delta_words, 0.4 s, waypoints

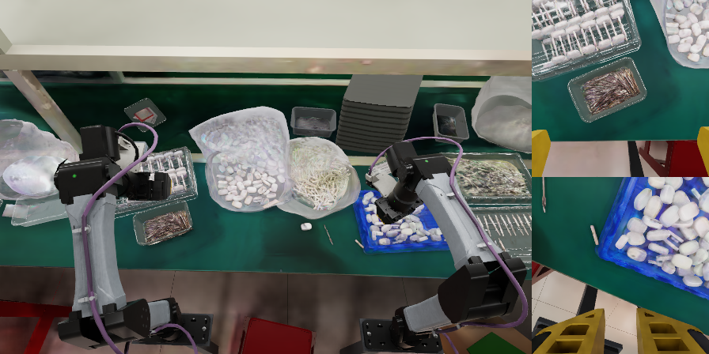R 327 775 377, 3 100 5, 88 -5 48, 16. L -302 647 395, 1 88 47, 100 0 -2, 93. Camera 965, -1 84 54, 100 1 0

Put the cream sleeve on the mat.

R left 47 down 123 away 1 tipnear 14 ccw 17 tipright 8 close 1
